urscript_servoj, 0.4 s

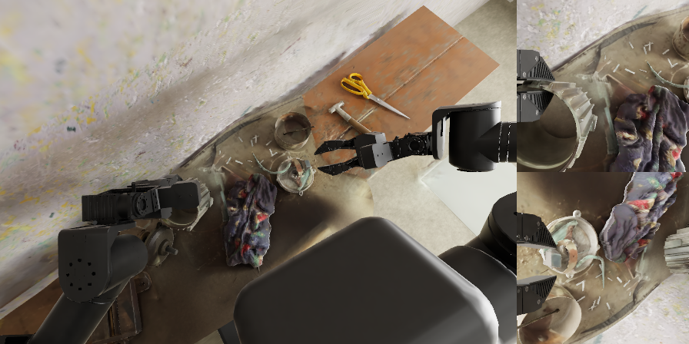R joints -61 -104 107 -133 -21 0 15, 293 -256 98, 39 54 -75, 92 -23 31, 35. L joints -31 52 -46 -135 -36 38 -80, 397 119 151, 33 -27 -90, -83 37 -41, 10. Camera 145 28 839, 26 -14 -95, -48 -88 0
servoj([-1.0692, -1.8200, 1.8736, -2.3210, -0.3741, 0.0063, 0.2584]) # right
rq_move(172) # right
servoj([-0.5384, 0.9150, -0.8017, -2.3578, -0.6352, 0.6695, -1.3996]) # left
rq_move(231) # left

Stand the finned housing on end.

servoj([-1.0680, -1.8200, 1.8741, -2.3210, -0.3730, 0.0052, 0.2577]) # right
rq_move(169) # right
servoj([-0.7955, 0.7369, -0.9515, -2.0520, -0.5900, 0.4522, -1.6354]) # left
rq_move(255) # left
